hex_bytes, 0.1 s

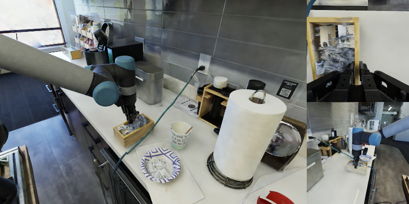R -106 481 599, 0 100 0, -67 0 74, 9. Camera 552, 1 53 85, 100 -2 0

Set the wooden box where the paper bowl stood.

7458EA7D1800800800FFF
